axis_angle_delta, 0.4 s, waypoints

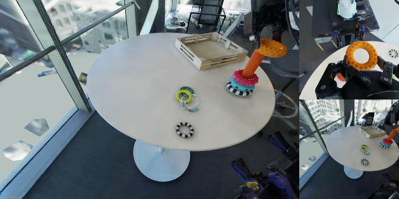R 477 -37 229, -60 14 -79, 18 98 3, 83. Camera 276 493 443, 60 -33 -73, -48 -88 1

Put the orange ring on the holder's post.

position: 3.4 -4.5 -0.5; rotation: -0.45 0.85 0.26 3.2; gripper: 4.3
